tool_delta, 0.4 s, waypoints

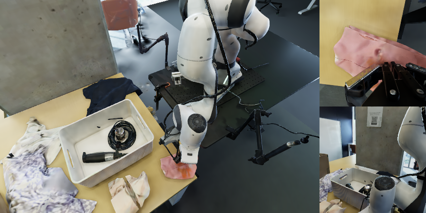R 117 838 288, -5 100 -4, 78 6 63, 8. Camera 868, 0 80 60, 100 0 0

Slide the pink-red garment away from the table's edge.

R501461490499499487492
